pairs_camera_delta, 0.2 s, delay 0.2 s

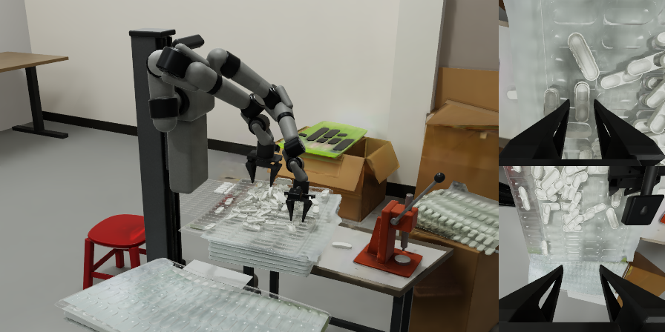R 42 50 1699, -9 93 36, 94 19 -27, 59. L 169 185 1852, -11 99 2, -95 -11 29, 39. Camera 899, 0 -94 -34

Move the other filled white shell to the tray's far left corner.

R: position x=+0 y=+0 z=+0 grip=+1 | L: position x=+2 y=+0 z=-1 rotation rx=-0.2 ry=+0.0 rz=-0.6 grip=-24
